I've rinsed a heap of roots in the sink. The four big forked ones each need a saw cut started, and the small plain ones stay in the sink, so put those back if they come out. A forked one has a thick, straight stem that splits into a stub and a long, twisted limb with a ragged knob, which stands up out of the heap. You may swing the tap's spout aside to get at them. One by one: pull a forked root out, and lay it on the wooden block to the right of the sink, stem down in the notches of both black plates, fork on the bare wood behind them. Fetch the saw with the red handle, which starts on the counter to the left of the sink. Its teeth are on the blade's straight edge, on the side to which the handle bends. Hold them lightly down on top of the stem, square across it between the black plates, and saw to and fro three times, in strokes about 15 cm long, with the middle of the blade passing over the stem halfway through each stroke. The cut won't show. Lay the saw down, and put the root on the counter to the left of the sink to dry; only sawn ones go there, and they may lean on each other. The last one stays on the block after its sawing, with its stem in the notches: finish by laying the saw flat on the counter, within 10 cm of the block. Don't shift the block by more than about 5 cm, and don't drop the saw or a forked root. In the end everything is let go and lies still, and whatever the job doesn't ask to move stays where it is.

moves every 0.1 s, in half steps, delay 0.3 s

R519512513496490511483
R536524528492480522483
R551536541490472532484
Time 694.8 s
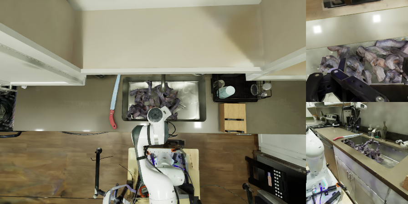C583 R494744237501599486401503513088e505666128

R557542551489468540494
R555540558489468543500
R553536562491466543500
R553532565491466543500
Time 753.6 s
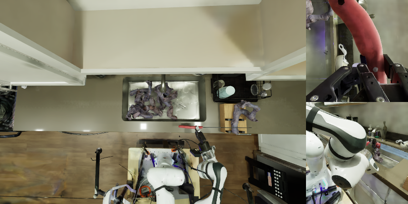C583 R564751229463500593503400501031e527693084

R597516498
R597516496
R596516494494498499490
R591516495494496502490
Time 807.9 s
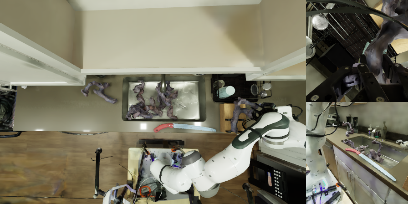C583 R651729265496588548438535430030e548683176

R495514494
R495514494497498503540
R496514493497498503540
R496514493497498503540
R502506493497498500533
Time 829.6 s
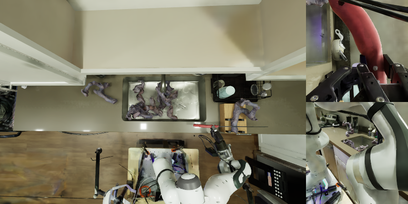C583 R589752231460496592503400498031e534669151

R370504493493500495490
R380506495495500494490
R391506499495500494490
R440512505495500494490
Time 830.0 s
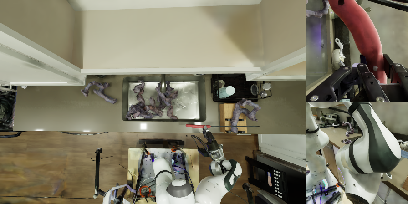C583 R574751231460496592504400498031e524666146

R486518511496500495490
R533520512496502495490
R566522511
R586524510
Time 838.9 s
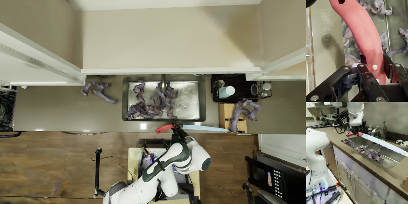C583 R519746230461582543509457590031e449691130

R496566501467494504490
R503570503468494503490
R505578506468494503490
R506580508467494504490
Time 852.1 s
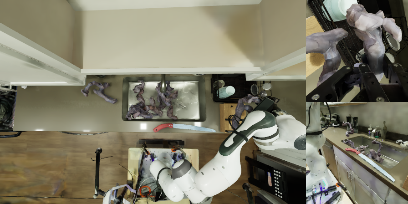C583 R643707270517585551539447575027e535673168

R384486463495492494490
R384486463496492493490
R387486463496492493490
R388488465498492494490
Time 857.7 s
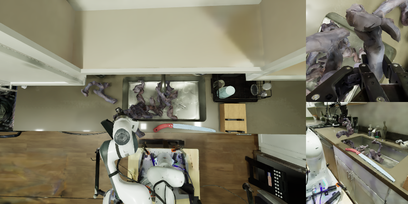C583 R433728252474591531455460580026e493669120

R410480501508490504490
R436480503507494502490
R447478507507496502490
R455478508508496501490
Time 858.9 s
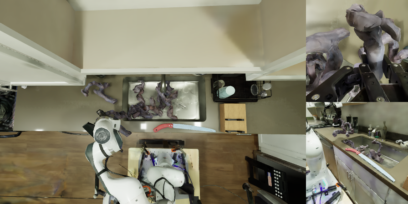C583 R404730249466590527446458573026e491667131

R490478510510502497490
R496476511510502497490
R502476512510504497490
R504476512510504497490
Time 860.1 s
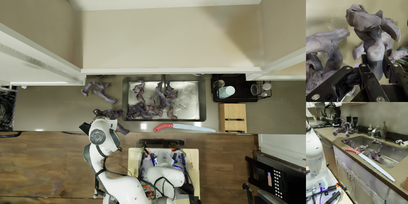C583 R401727251466589530445456571026e491667133

R504502499
R504502499
R504504499
R475506495498496501490
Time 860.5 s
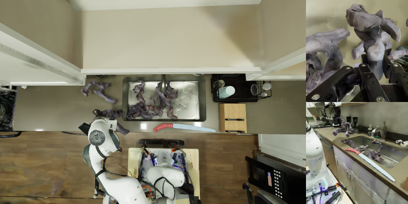C583 R400726250467589531445455570026e491667133

R444508492500492503490
R416512489500488503490
R396510492501486504490
R385508496499486506490
R386504503499486508490
R384502507499484508490
R385500508498484510490
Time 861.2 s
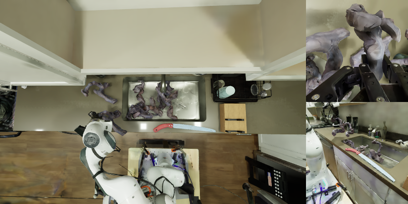C583 R391729247466589530441455567026e491666137

R384498507498484510490
R380496505496484511490
R378496502496484514490
R374496497494482515490
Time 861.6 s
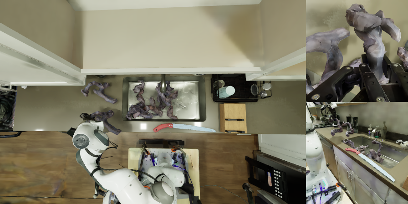C583 R377731246465589530436454562026e491666149

R373500493493482514490
R373502490495482512490
R376504490493482511490
R380504489494482508490
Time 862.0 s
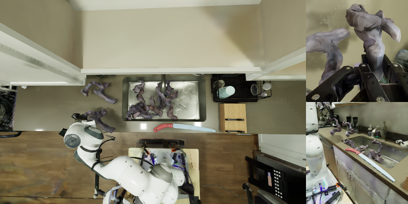C583 R363731246462587530433452557026e491669166

R380504489495482507490
R383502490497484505490
R382504488497484505490
R382504488498484504490
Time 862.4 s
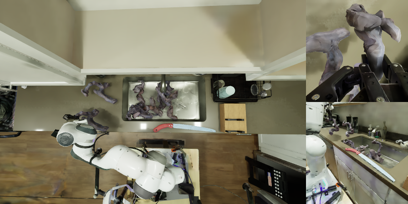C583 R348732244456586527431449551026e485676178

R382506488497482503490
R388520486498478494490
R396532484499474486490
R421528489498478488490
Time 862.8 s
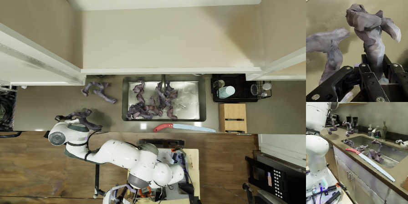C583 R333734242454585525428448546026e476684185

R441536494496482493490
R462540500497486497490
R477528503499490498490
R484528500500490500490
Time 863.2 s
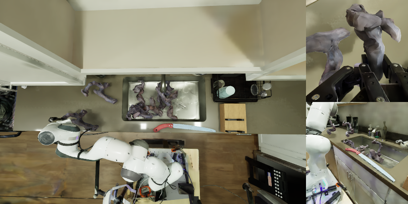C583 R322739240457588522422452541026e464693188

R485524494500490500490
R484524493501490502490
R484518490501490502490
R484518490503492503490
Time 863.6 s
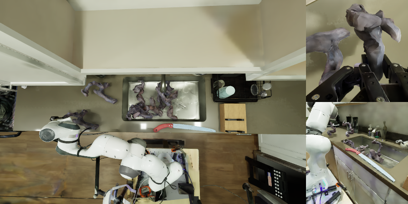C583 R320745241459589520421454540026e460698189

R486516489503492503490
R486516489503492503490
R487518487501492504490
R487520487500492503490
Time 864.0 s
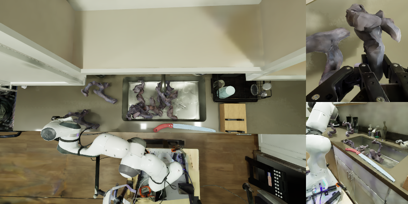C583 R320748241459589520420455540026e460699190

R489518486500492503490
R490512488500492503490
R490506488501492504490
R490506488503492503490
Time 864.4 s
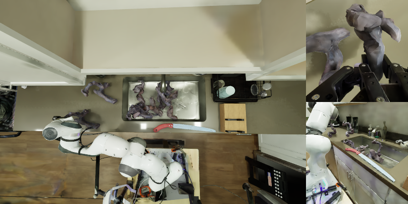C583 R319751242459589519420455539026e459699190

R490506488503492503490
R491506486501492502490
R491506486501492502490
R493506488501494502490
R493506488
R495506491
R498506491
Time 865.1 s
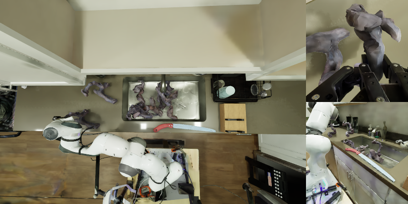C583 R319751241458589519420454538026e459699190

R499506493
R501506494
R502506496
R502506496
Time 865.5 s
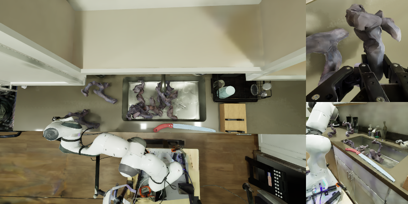C583 R318751241457588519419453536026e459699190

R502506496
R502506496497500500540
R502506496497500500540
R502506496497500500540
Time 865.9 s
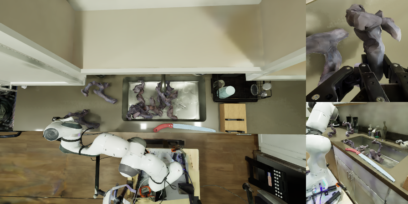C583 R318751240457588519419453536026e459699190

R501500502497502500536
R504492507498502501527
R503490510498502501518
R503490510500502500509
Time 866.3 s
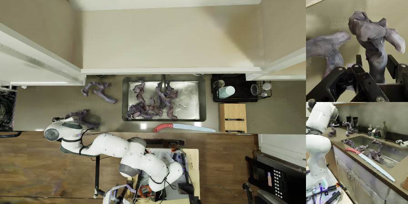C583 R318753239457589518419454536048e460699190

R502490509
R501492504
R501494502
hold
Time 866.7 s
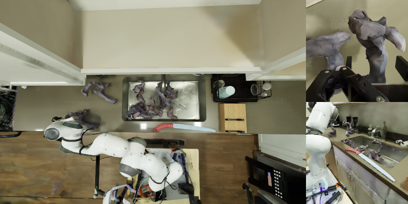C583 R318753239457589518419453536071e460699190

hold
hold
hold
R521458488500500500505
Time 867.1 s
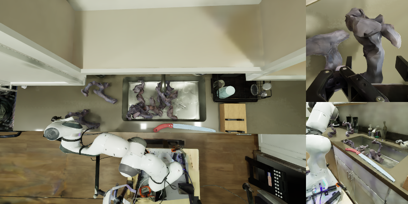C583 R318752240457588519420453537071e460699190

R542414479500500500505
R556414480502496499500
R567434484505492496500
R565472488506490495500
R555498491505488493500
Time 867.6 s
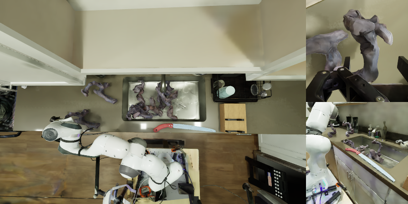C583 R319745239456588518420453538076e461697189

R545510492503488495500
R536510491503488497500
R532506492504490499500
R529502492504490499500
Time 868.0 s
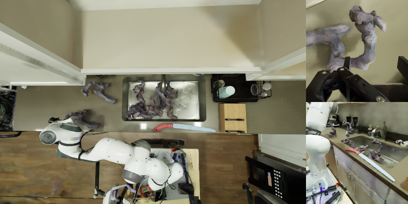C583 R327737238457588519419453536076e468690187

R526500494506490501500
R523500494504490502500
R516502495504490502500
R512504496504492502500
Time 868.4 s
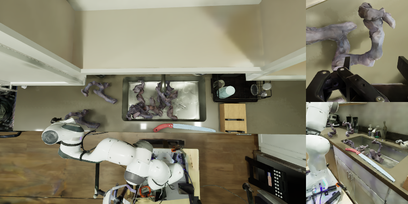C583 R331737238459589518417455534076e471687187

R506506495503492503500
R503506495503494503500
R502506496503494503500
R502504496503494503500
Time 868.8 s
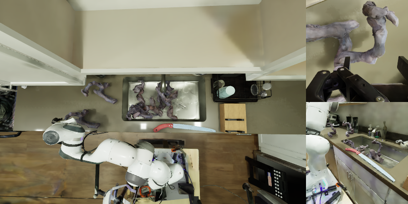C583 R333737238459589518417455532076e473686186

R503504497503494503500
R503502497
hold
hold
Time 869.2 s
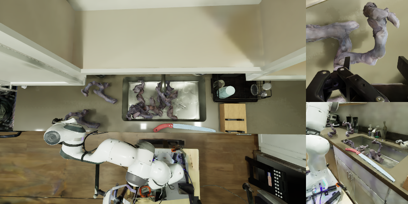C583 R333737238458589518416454530076e473685186

hold
hold
hold
hold
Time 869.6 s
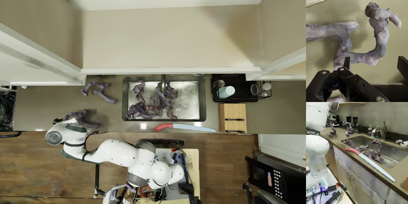C583 R333738237457588518416453529076e474684186

R500500503e498502501
R503504503500498497500e498500501
R505508503500496497500e500500500
R511514504503492495500e502498499
R518522506504488492500e505496496
R525530508505484491500e505492493
R532534510507482489500e508488491
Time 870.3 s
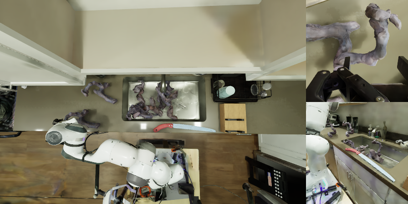C583 R333738237457588518416454527076e475684186

R539536512508480488500e510486487
R544538513510476487500e513482484
R550540514510474487500e513480481
R555542517511472486500e516480479
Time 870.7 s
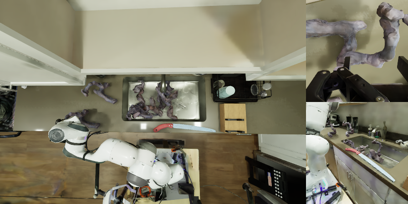C583 R336742238459590515412457519076e475684186

R561546517511470486500e518478478
R568548520511468486500e519478476
R573548520511466486500e521476475
R579548524511464486500e523476474
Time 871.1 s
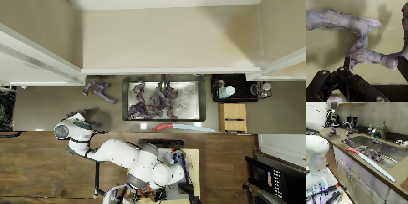C583 R343748240463592513408462505076e477682184

R583548523511464486500e521476472
R589548523510464487500e522474469
R594546524510462487500e523474468
R598544526508462488500e525474467
